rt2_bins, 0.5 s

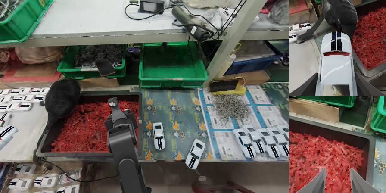R 681 -162 182, 77 23 -60, 30 -95 2, 35. L 542 285 203, 76 -33 -55, -43 -90 -4, 51. Camera 484 -276 634, 52 3 -85, 0 -100 -4

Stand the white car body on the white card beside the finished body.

0 144 120 109 128 139 84 162 141 168 100 124 130 156 158
